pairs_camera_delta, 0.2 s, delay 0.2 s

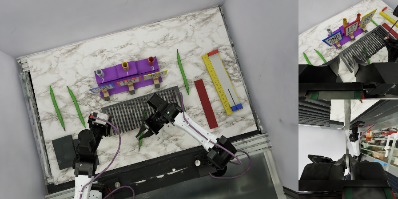R -41 167 1140, -60 60 53, 67 74 -8, 11. L -192 75 1115, 28 -78 56, 95 31 -4, 40. Camera 1342, 0 -11 -99

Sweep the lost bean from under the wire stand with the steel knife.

R: position x=+1 y=-5 z=-27 rotation rx=+1.2 ry=+1.7 rz=-0.5 grip=-11 | L: position x=+0 y=+0 z=+0 grip=+1
